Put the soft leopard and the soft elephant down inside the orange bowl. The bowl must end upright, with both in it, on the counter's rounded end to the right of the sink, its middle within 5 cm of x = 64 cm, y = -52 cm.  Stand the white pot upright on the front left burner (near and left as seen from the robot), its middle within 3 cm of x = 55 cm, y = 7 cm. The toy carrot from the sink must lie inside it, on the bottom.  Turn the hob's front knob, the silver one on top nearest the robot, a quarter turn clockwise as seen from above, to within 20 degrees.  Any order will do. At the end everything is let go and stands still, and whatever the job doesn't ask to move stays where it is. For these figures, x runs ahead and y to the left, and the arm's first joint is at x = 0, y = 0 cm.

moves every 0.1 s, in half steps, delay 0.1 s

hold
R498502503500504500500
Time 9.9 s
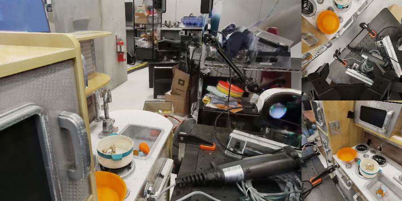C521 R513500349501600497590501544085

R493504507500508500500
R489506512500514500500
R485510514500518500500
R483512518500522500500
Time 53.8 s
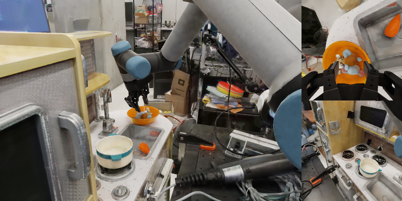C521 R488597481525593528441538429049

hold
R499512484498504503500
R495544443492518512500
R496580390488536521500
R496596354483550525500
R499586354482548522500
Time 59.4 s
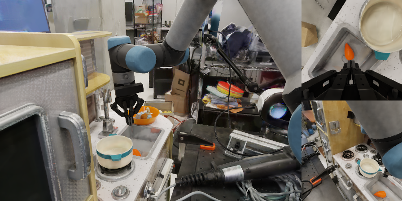C521 R478593433508600504406509467001

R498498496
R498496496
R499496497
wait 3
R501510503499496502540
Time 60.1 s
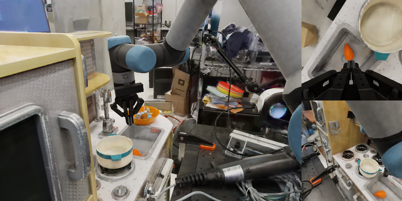C521 R478593433508600504406509468001

R503522507499494502540
R504532508498492503540
R506534509499492502535
R508536510496492502522
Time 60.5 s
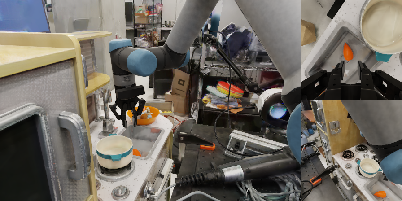C521 R478596433507600504407508465026

R508538510497492501510
R508532510497494501500
R506530509499494502500
R506532512499494502500
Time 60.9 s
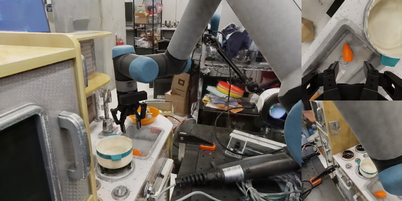C521 R479601435506600503409506460049

R506536512498492503500
R508538513499492502500
R508536513499492502500
R506534512499494502500
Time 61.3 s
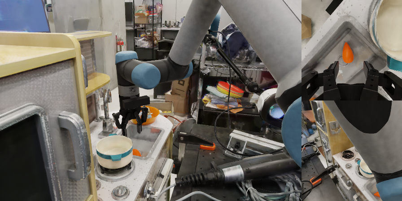C521 R480607436504600502411504455049

R508530510499494502500
R504520508
R504518508499496502500
R504520508
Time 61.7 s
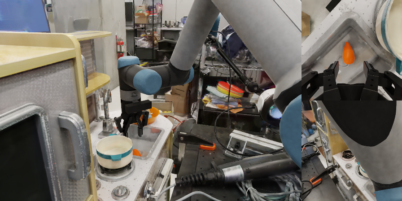C521 R480611437503600502413503451049

R506524509497496501500
R506522509
R504520508499496502500
R505518506
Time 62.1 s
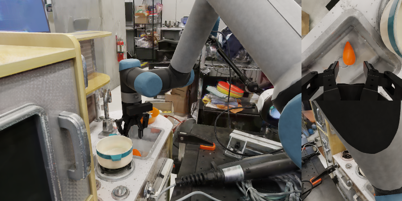C521 R481614438502600501414502450049

R505518506499496502500
R507518505
R504516505
R504514505500498500500
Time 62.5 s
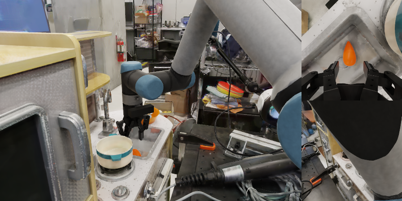C521 R481616439501600501415501448049

R504514505
R504514505
R505512503
R504510505499498502500
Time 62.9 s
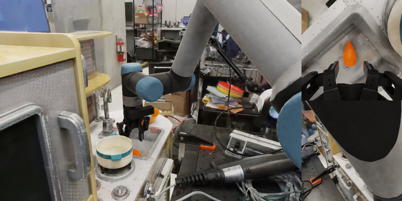C521 R481617439501600501415501447049

R504510505
R505512503
R505512503
R504512505
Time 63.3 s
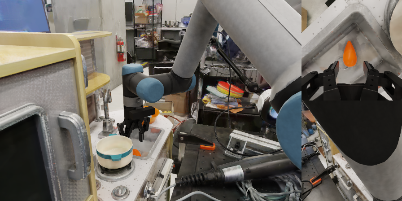C521 R481618440500600501416500446049

R504512505498498499500
R504512505
R505510503
R505510503
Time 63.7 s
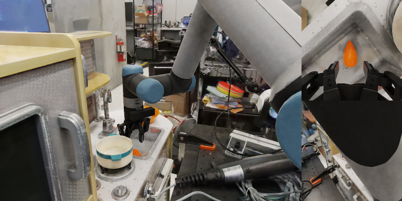C521 R482619440500600500416500445049

R504510505
R505510503
R503508502
R503506502
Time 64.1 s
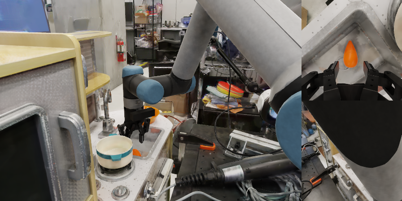C521 R482620440500600500416500445049

R503506502
R503506502
R502504501
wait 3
R501512503500496500500
R498524506
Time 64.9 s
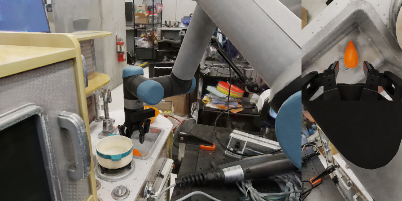C521 R482621440500600500416500445049

R495532507500494500500
R497532505
R499532502
R500532500
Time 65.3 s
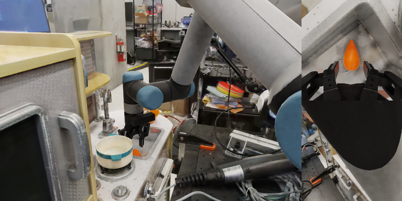C521 R482626441500600500418500443049

R498532499
R498522499
R500518500
R499514502
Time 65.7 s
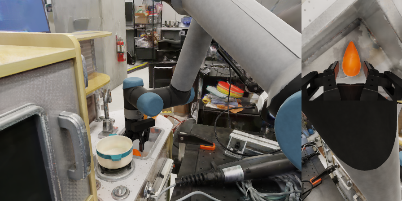C521 R482631441500600500418500443049

R497516501
R497512501
R498506499
hold
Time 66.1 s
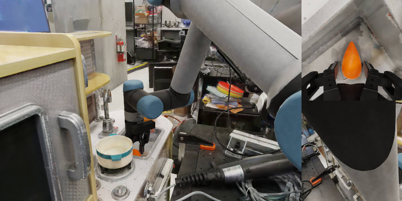C521 R482634441500600500418500443049

R498500499500500500460
R498500499500500500460
R498500499500500500460
R498500499500500500465
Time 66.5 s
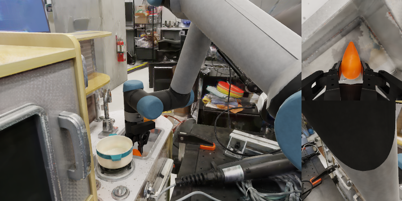C521 R482634441500600500418500443035

R498500499500500500466
R498500499500500500466
R498500499500500500467
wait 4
R501486498
R501472498
R500458500
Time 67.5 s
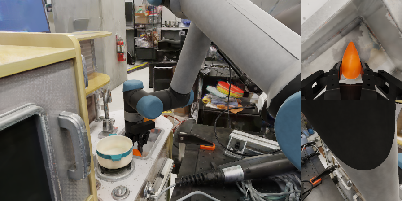C521 R482633441500600500418500443033

R499454502
R499424502502506501490
R500396500502510501490
R500374500502514501490
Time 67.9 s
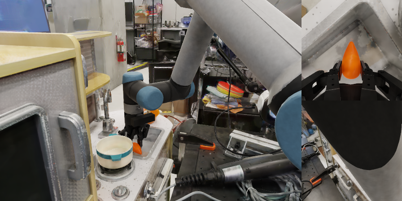C521 R482623441500600500417500444033

R500376500500514500490
R500376500500516500490
R500376500500516500490
R500418500500510500490
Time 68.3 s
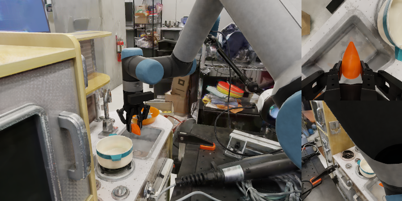C521 R482604441500600500413500451033

R500462500
R500496500
R500496500
R500496500
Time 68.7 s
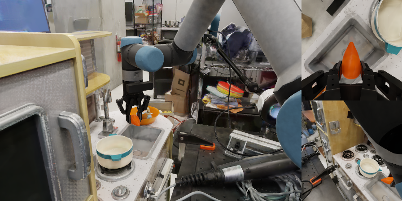C521 R482595441501600499411500455033

R500496500
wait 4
R490500483500502500490
R464502439500508500490
R437504386502516501490
R424504353502520501490
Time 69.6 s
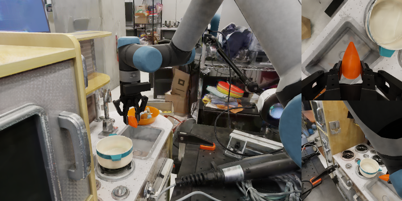C521 R478594435500600500409500458033

R432502356500520500490
R455502396500514500490
R481500450500508500490
R496500488
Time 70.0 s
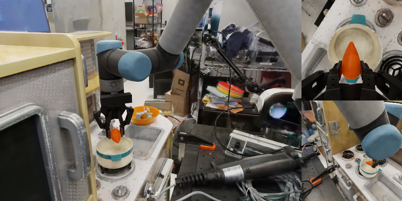C521 R467595412500600500405500468033

hold
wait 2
R499512502
R499524502
R500534500
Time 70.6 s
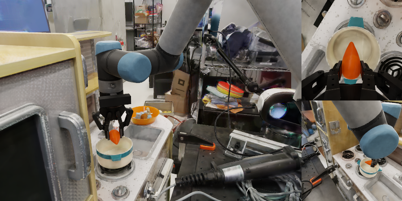C521 R467595411500600500405500468033

R500534500
R500528500
R500530500
R498534499
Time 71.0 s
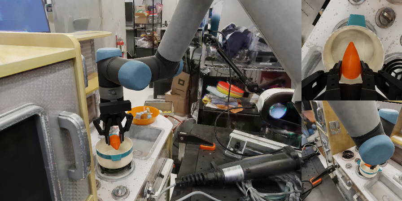C521 R467601412500600500405500468033

R498540499
R498538499
R500530500
R500526500
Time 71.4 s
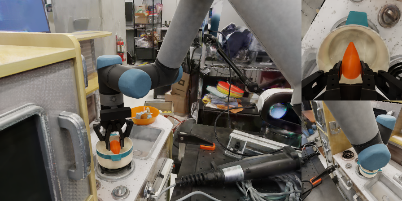C521 R467606411500600500405500468033

R500524500
R500522500
R499518502
R499512502
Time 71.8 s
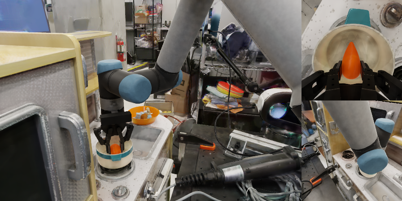C521 R467609411500600500405500469033

R499508502
R500506500500500500514
R500506500500500500514
R500504500500500500514
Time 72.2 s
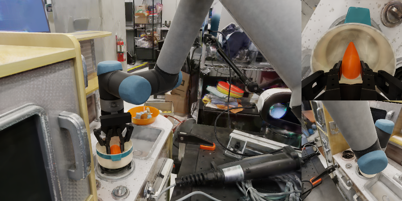C521 R467610411500600500405500469035

R500502500498500499510
hold
hold
hold
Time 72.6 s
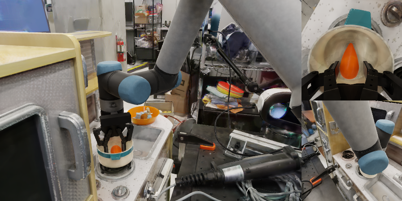C521 R467611412500600500405500469047

hold
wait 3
R501488498
R501474498
R501460498
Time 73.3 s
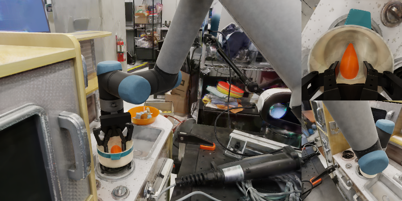C521 R467610412500600500405500468047

R500454500
R523438499502506501479
R548422497502512501479
R543442498502510501480
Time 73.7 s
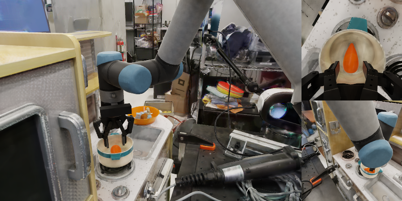C521 R469601411500600500405500470039

R519472501500504500494
R501496503
R501496503
R501496503
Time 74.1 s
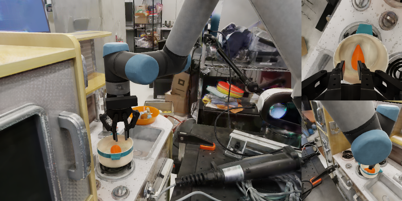C521 R473596411500600500404500473026

R501496503
R501496503
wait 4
R519494501500504500500
R553484497500510500500
R567480495500512500500
R544486496500508500500
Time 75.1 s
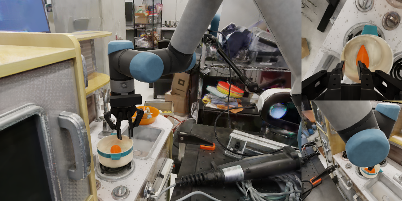C521 R478594411500600500403500476026

R513496499
hold
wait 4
R504512501500506500500
R505520503500514500500
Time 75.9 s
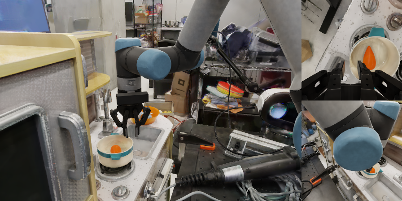C521 R481593411500600500402500479026

R505530503500512500500
R502534501
R501536498
R501534498
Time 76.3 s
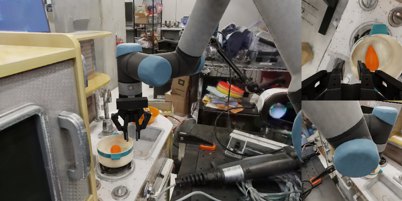C521 R482598411500600500401500485026

R501526498
R501522498
R500520500
R500520500
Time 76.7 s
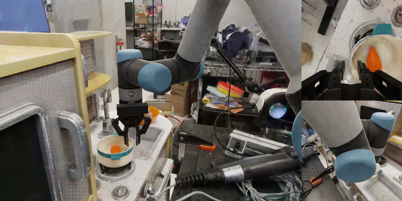C521 R482602411500600500401500485026

R500516500
R500510500
R500506500
R500504500500500500474
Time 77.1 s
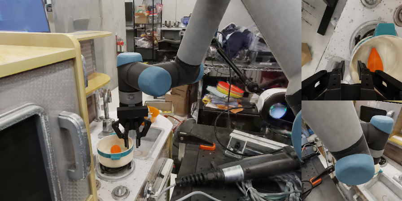C521 R482604411500600500401500485026

R500504500500500500474
R500504500500500500475
R500502500500500500490
R500502500500500500495
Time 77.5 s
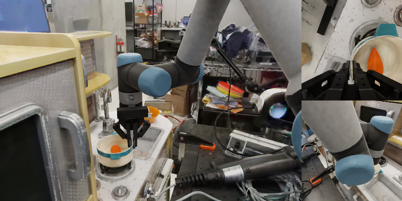C521 R482604411500600500401500485005

R501502498500500500495
R501502498500500500495
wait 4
R501488498
R501474498
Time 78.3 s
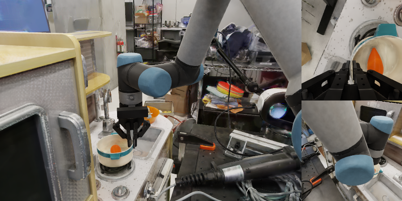C521 R482604411500600500401500485005

R495458494498488499495
R488452489500476500495
R488466492500478500495
R492482497502490501495
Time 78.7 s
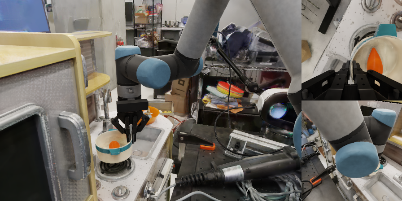C521 R481598410500600500403500476005

R498496499
R498496499
R498496499
R498496499
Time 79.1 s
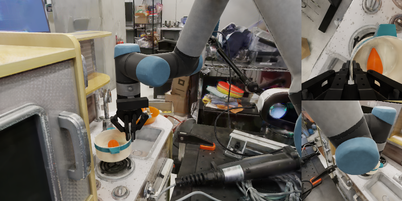C521 R481597410500600500403500474005

R498496499
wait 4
R491500489500494500495
R470500460500474500495
R443502420500446500495
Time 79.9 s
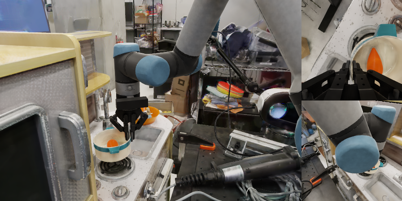C521 R479597409500600500404500472005

R424502382500422500495
R418502358500410500495
R421502346500406500495
R434502353500412500495
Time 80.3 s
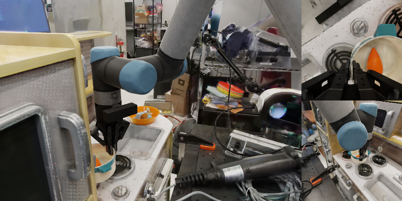C521 R466597388500600500428500431005

R451502377500428500495
R471500419500452500495
R486500464500478500495
R497500491
